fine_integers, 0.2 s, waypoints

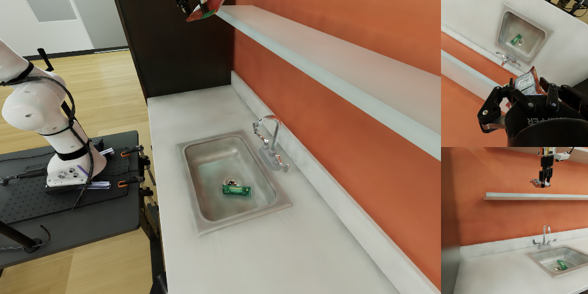R 537 -12 656, 35 -20 -92, -41 85 -34, 73. Camera 383 -715 778, 21 69 -69, 95 -31 -1
53689,-1194,65607,-6896,27330,-4054,7252

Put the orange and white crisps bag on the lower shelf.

60123,-1570,67918,-7231,27046,-4125,7252
